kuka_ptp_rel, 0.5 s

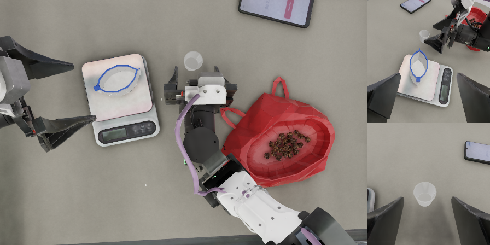R joints 40 118 45 61 39 4, 423 -81 55, 98 2 -19, 3 -100 5, 78. L joints -7 86 52 8 58 12, 359 125 186, 37 -90 -24, -89 -42 20, 91. Camera 302 0 706, 2 -9 -100, 2 -100 9

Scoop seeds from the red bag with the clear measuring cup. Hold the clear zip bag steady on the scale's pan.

R: PTP_REL {A1 0.01, A2 0.01, A3 -0.15, A4 0.11, A5 -0.27, A6 -0.02}
R: GRIP(77.4)
L: PTP_REL {A1 1.41, A2 14.86, A3 12.97, A4 -17.98, A5 9.05, A6 25.77}
L: GRIP(89.7)
